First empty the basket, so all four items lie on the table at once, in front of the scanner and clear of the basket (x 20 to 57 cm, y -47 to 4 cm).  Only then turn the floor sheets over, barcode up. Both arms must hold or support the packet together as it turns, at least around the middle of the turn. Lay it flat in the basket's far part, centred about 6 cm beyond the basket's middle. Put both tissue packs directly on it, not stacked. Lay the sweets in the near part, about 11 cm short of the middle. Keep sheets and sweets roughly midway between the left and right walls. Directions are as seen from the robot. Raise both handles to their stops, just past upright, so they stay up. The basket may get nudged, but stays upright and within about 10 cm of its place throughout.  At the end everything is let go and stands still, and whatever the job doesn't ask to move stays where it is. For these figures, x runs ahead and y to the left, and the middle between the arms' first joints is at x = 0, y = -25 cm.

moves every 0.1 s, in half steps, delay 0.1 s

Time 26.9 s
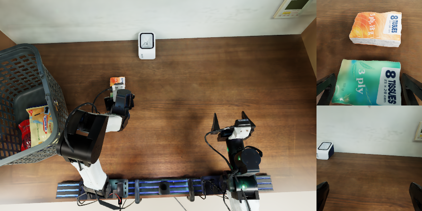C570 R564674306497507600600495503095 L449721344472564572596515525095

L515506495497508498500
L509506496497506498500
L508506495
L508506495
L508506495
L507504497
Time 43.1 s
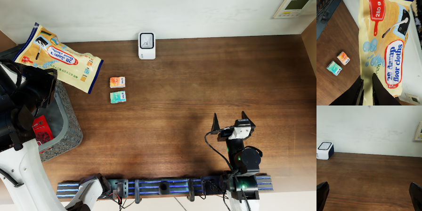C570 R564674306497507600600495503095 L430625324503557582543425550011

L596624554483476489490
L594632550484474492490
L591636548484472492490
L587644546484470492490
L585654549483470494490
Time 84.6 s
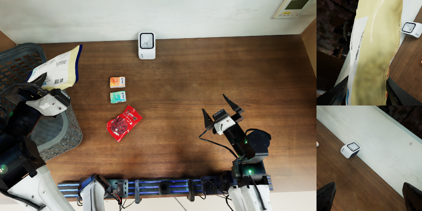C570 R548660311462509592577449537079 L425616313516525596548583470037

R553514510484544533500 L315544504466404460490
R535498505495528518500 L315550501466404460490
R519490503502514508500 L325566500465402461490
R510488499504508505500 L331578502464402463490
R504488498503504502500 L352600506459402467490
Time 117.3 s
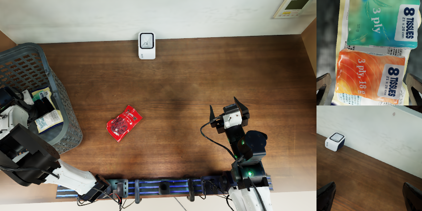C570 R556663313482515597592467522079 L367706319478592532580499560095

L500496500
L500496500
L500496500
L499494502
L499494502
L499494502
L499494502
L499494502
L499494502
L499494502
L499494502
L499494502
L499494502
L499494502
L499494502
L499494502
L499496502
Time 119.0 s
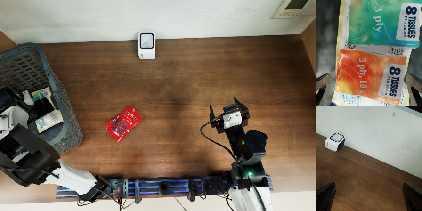C570 R556663313482515597592467522079 L367706319478592532580499560095

hold
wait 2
L499480502
L500462500
L495420504
L489384510506500506500
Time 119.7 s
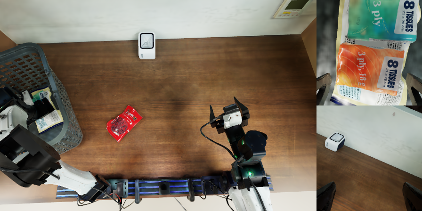C570 R556663313482515597592467522079 L369702318480594529580498560095

L498350511509516508500
L509332508509532508500
L528326504509546508500
L542328505514554509500
L562338503514560509500
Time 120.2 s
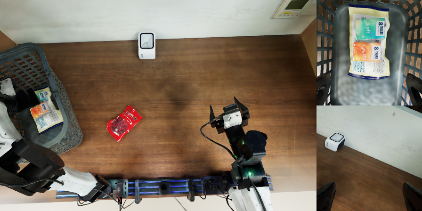C570 R556663313482515597592467522079 L372673316483593532587499550095

L576346503514562509500
L600366511510566511500
L620382519509570513500
L651424531503574514500
L663456537500572514500
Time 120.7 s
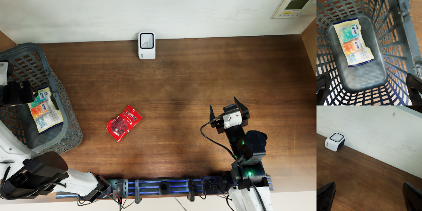C570 R556663313482515597592467522079 L394642314493591540599503510095

L670496534493568512500
L667526528485564512500
L650574517474558507500
L633608511470552507500
L608638505466548505500
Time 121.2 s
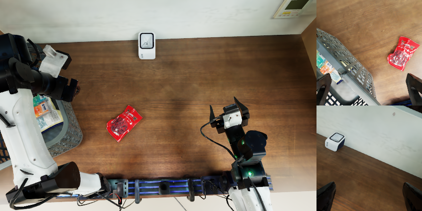C570 R556663313482515597592467522079 L426644319504593536594508468095

L598652495463546503500
L586660488464544501500
L581664485465542499500
L573674482463542498500
L569682480461542499500
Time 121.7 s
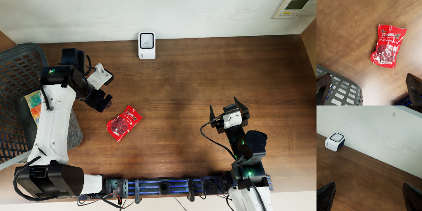C570 R556663313482515597592467522079 L445672319511598516581501442095

L558684480459542498500
L549678474460540496500
L534642476470532495500
L525614476475524494500
L518572478483516494500
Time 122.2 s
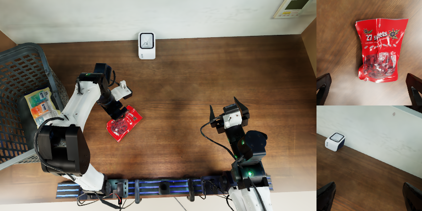C570 R556663313482515597592467522079 L453702318512599496567489427095

L517548480486512496500
L516534482486510496500
L515532484488508497500
L515532484488506497500
L515532484488506497500
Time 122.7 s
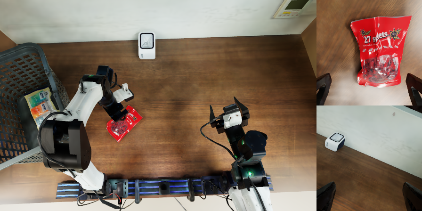C570 R556663313482515597592467522079 L453706318512599494565487425095

L512526484490504496500
L507516488495504497500
L505506496
hold
hold
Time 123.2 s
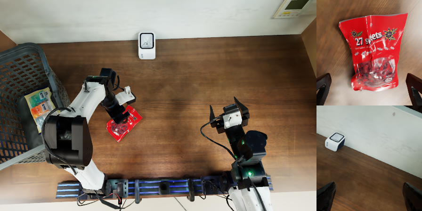C570 R556663313482515597592467522079 L455709316514598489562483424095

hold
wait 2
L502510485497486501500
L506520471496474500500
L505518473496476500500
L505506489500482500500
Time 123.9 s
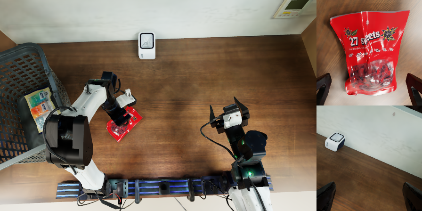C570 R556663313482515597592467522079 L456713312514598487566481427095

L502504504506488499500
L501514506506492499500
L499522502503494499500
L500528500
L499522497
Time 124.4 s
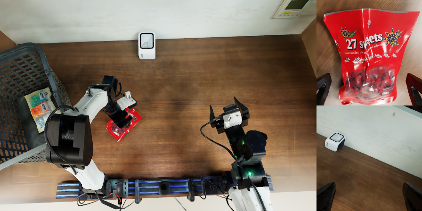C570 R556663313482515597592467522079 L456717312515598490569482430095

L500516493
L504510493
L508506491
L512502484
L509498489
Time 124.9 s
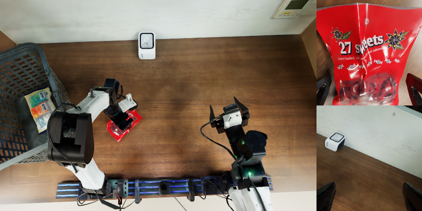C570 R556663313482515597592467522079 L457721310515598488569481430095

L510494492503496502500
L513494487503496502500
L513494487
L510496488509496508500
L506498490516496515500
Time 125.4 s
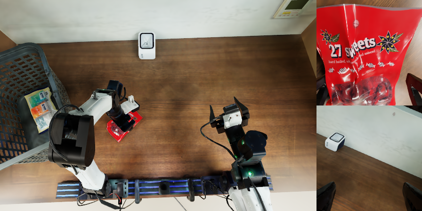C570 R556663313482515597592467522079 L459722310513599491569485430095

L505500489522496521500
L501500491524494525500
L494496494518492521500
L490490496509492513500
L487488501505492508500
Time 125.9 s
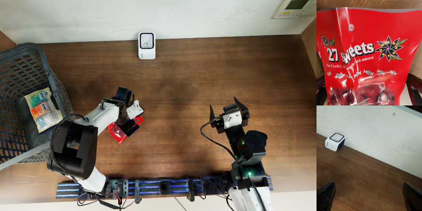C570 R556663313482515597592467522079 L461724308502600502569500427095

L489488502506494506500
L490488501506494506500
L490488501504494505500
L492488505505496503500
L496490507505496503500
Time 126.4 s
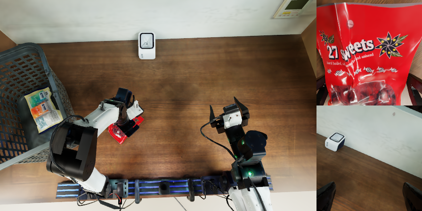C570 R556663313482515597592467522079 L460723308500600503570502429095

L498492506
L499494502
hold
hold
hold
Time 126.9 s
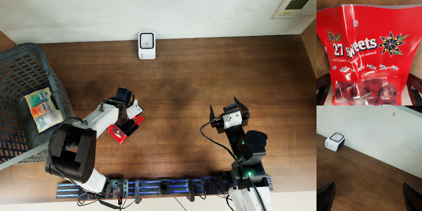C570 R556663313482515597592467522079 L460722308499600505571504430095

hold
hold
L502502501
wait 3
L500504500
hold
L501504498498500499495
L501504498498500499495
L500504500498500499490
L500504500498500499490
L500504500500500500490
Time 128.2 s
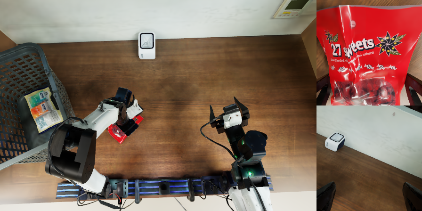C570 R556663313482515597592467522079 L460722308499600505571504430090

L498504499500500500490
L498504499500500500495
L498504499500500500495
L498504499500500500495
L498504499500500500505
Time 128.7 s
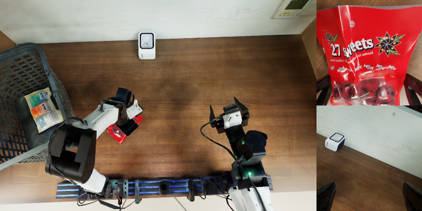C570 R556663313482515597592467522079 L460722308499600505571504430089

L498502499
L498500499
L500500500
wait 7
L500480500
L500460500
L500414504507484493500
L502368520519468486500
L503322540534444476500
L497302543540428471500
L488300530539418465500
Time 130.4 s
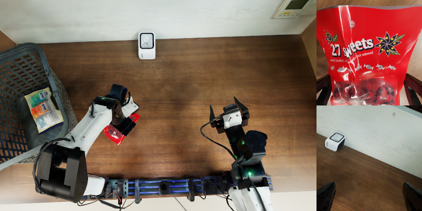C570 R556663313482515597592467522079 L458701306503600509584503445089

L483302523537414464500
L478302517536412461500
L473302513536412461500
L464302508537412460500
L460304503537414460500
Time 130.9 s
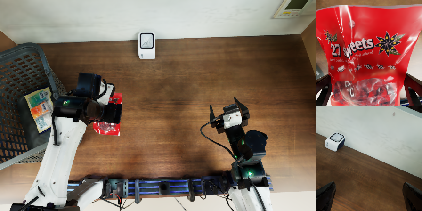C570 R556663313482515597592467522079 L452669307510595529599493491089

L449306498537416460500
L442310494540416459500
L428316490542416460500
L419324486542416460500
L399344484540416464500
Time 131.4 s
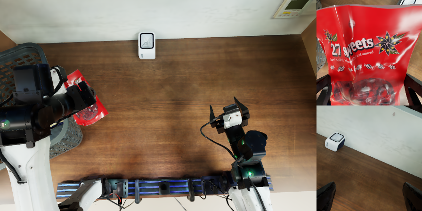C570 R556663313482515597592467522079 L439633306505583555585468541089

L386366485537416464500
L368408481528420470500
L356438477522424476500
L352486473508432479500
L353518471498438480500
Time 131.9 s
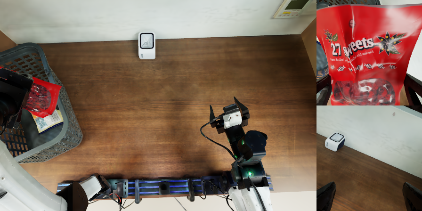C570 R556663313482515597592467522079 L409614302480573565542446573089

L369560472486444477500
L381584475478446474500
L405618478469448474500
L418642479462448471500
L445658479457452471500
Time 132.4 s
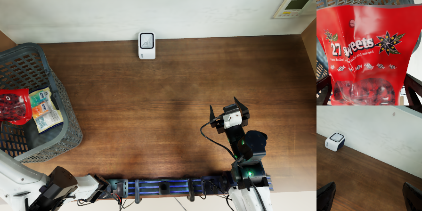C570 R556663313482515597592467522079 L383635298475588541499458591089

L461660480456454472500
L478662482455458474500
L489664484456462477500
L499664483457466478500
L503664476457468478500
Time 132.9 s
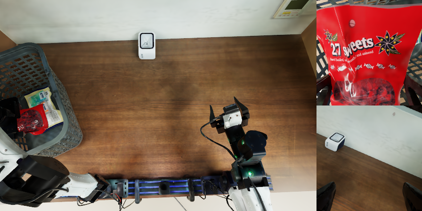C570 R556663313482515597592467522079 L379668296488599510472487595089

L508662469457470478500
L511662467456472479500
L510644466466480486500
L508628465478486493500
L506588468488492500500
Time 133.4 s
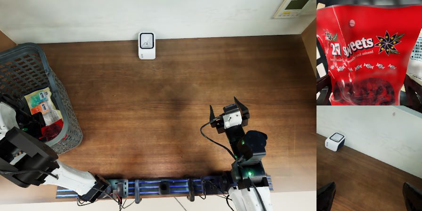C570 R556663313482515597592467522079 L381703291505599484458516589089

L504564472491496499500
L498532480493498500500
L495514485494498501500
L492504486494498501500
L491500487
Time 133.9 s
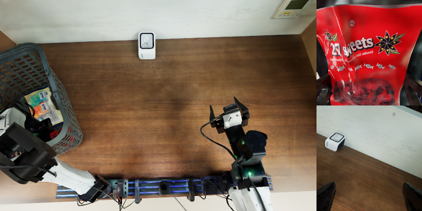C570 R556663313482515597592467522079 L383713289506598482458519589089

L491500487496498502514
L492500490496498502508
L494500491496498502505
L496500495
hold
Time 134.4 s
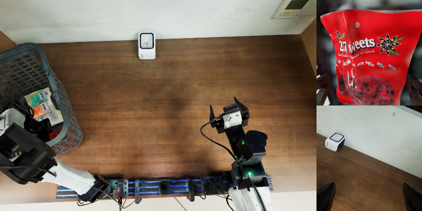C570 R556663313482515597592467522079 L382713288505598481457520588095

hold
hold
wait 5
L500482500
L499466502
L496430510502508504500
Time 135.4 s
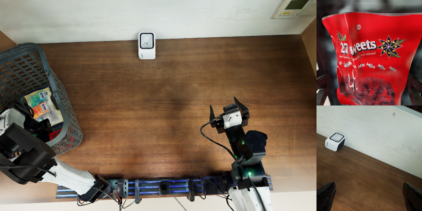C570 R556663313482515597592467522079 L382713287505598479457521588095

L491400522506516509500
L482368555518538521500
L474342583527560532500
L478332607534576536482
L484334611534584536482
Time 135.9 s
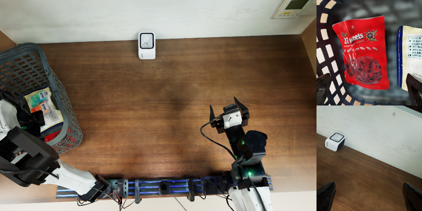C570 R556663313482515597592467522079 L379695294496599484470514594091

L491342612532586535477
L496344611531588536485
L505344616533590537478
L514348620530592538485
L528360631529596540489
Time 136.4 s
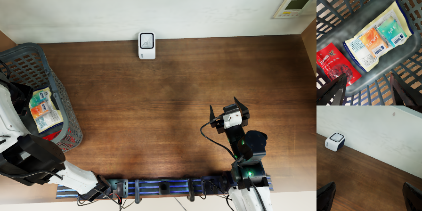C570 R556663313482515597592467522079 L375668317473595513519492598053

L538376642527600540495
L553416652518602542500
L566444658511602542500
L571466639506592539500
L566472620506580535500
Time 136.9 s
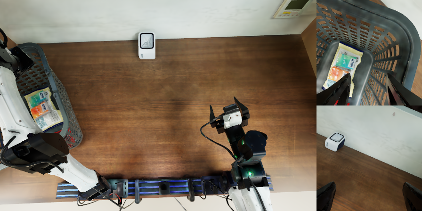C570 R556663313482515597592467522079 L380648346465581547571490569045

L547476572504554524500
L533476537503534514500
L523476517505522508500
L520476513506516506500
L521480511505514503500
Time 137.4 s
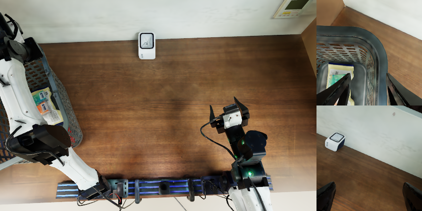C570 R556663313482515597592467522079 L384648356469578555587500550045

L520480510505512503500
L520480510506510502500
L515480507506506502500
L508484503
L504486498
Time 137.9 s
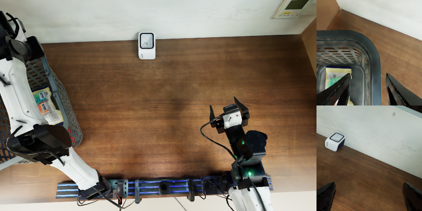C570 R556663313482515597592467522079 L387647358471577557589499545045

L502488497
L502488497
L502488497
L502488497
L500488496
L500490496
L500490496
L499496497
hold
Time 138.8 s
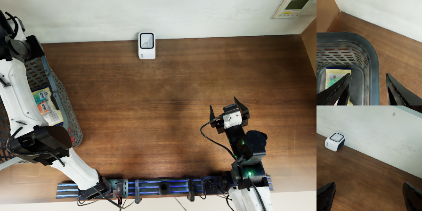C570 R556663313482515597592467522079 L387645358471575559589499545045

L497504501
L497504501
L499504502
L499504502
L499504502
L499504502
L499504502
L500506500
L500506500
L500508500
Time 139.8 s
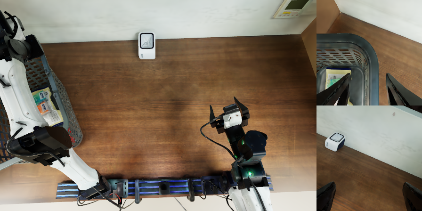C570 R556663313482515597592467522079 L387644358471575559589499545045

L500508500
L501522513497502498500
L504534524
L505540527
L503552525492500497500
L501566522489500495500
L497572519489500495500
L497570517488500497500
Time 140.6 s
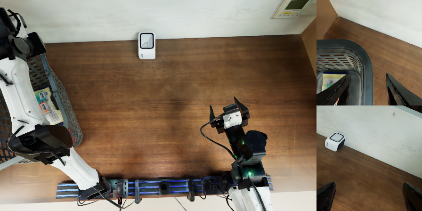C570 R556663313482515597592467522079 L388645361471573562590498544045

L498564511488500497500
L497560508488500497500
L496562507488498497500
L494562506489498498500
L494560506489498498500
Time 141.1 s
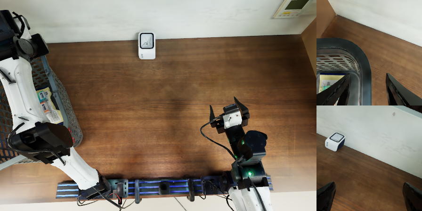C570 R556663313482515597592467522079 L388649363472574562590498544045

L496554502489500498500
L497542501492500497500
L497538501492500497500
L498534499492500497500
L498532499492500497500
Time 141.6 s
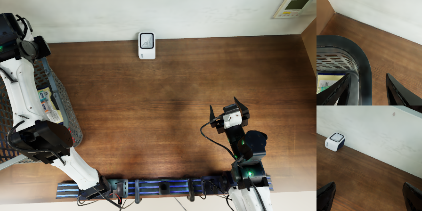C570 R556663313482515597592467522079 L388652364472574561590498544045

L498532499492500497500
L498530499492500497500
L497524501494500498500
L497520501
L499516502
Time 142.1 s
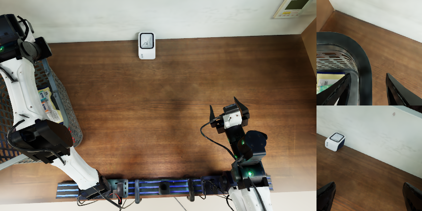C570 R556663313482515597592467522079 L388654363472576559590498544045

L497508501
hold
hold
hold
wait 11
L500496500502500501460
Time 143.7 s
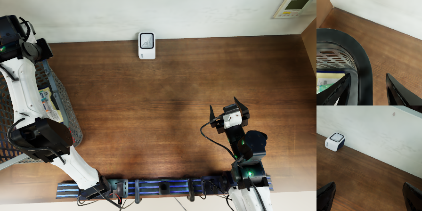C570 R556663313482515597592467522079 L388656364473577558590499544045

L502496501502500501460
L503498502500500500479
L505498503501502498479
L505498503501502498479
L503498502
L503496502
L503498502
L503496502
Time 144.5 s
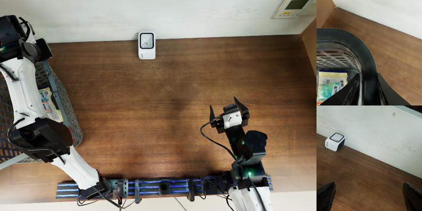C570 R556663313482515597592467522079 L387656363471577557589500545022

L503498502
L503496502
L503498502
L503498502
L503498502
L503498502
L503498502
L503498502
L503498502
L503498502
L503498502
L503498502
L503498502
L503498502
hold
L503498502
L503498502
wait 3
L502498501502500501515
L502498501502500501515
L502500501500500500513
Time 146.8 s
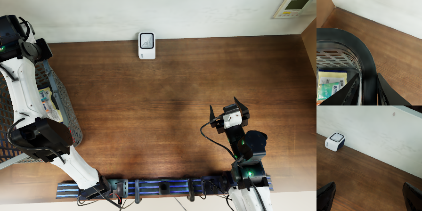C570 R556663313482515597592467522079 L388656364473577558590499544029

L491502492497494505500
L491502492497494505500
L491502492497494505500
L491502492497494505500
L493502493497494505500
L494502494
L494502494
L494502494
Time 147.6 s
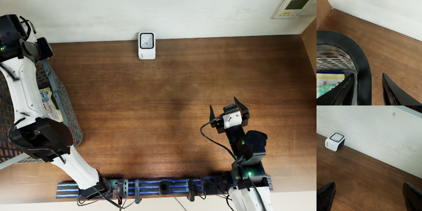C570 R556663313482515597592467522079 L388655364473576559590499543036

L494502494
L496502495
L498502496
L498502496
L499502497
